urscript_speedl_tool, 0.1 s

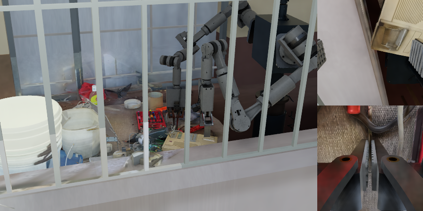R 84 856 1788, -1 100 -1, -100 -1 -7, 3. L 178 680 1361, 2 100 1, -7 -1 100, 81. Camera 871, 0 39 92, 100 0 0

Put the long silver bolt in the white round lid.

speedl(in_tool([0.012, 0.012, -0.007, -0.04, 0.04, -0.03]), a=5) # right
rq_move(255) # right
speedl(in_tool([0.000, 0.000, 0.000, 0.00, 0.00, 0.00]), a=5) # left
rq_move(0) # left
